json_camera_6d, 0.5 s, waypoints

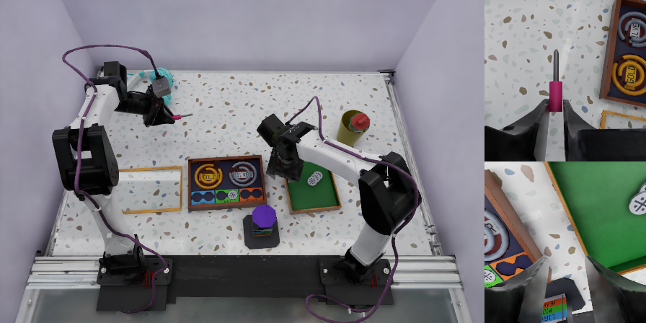R 123 46 992, 9 22 97, 96 24 -15, 44. L -215 -135 1004, 82 5 57, 28 84 -47, 14. Camera 964, 1 -48 -88
{"right": {"position": [0.123, 0.046, 0.992], "rotation": [0.265, -0.946, 0.185, 0.960, 0.240, -0.146], "gripper": 0.044}, "left": {"position": [-0.215, -0.135, 1.004], "rotation": [0.499, -0.546, -0.673, 0.276, 0.836, -0.474], "gripper": 0.014}}

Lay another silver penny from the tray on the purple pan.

{"right": {"position": [0.226, 0.037, 1.017], "rotation": [0.326, -0.929, 0.176, 0.942, 0.305, -0.138], "gripper": 0.044}, "left": {"position": [-0.215, -0.135, 1.004], "rotation": [0.498, -0.545, -0.674, 0.275, 0.837, -0.473], "gripper": 0.000}}
